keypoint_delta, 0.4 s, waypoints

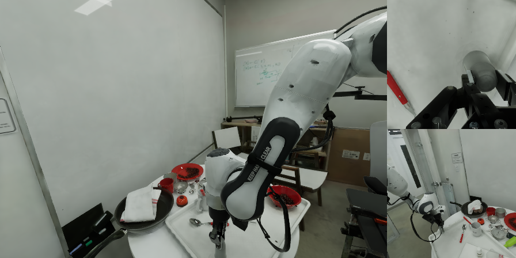R 61 529 439, -1 100 -1, -50 -1 -86, 29. Camera 647, -2 25 97, 100 6 0

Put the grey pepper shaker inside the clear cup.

R504493499489500475518501524
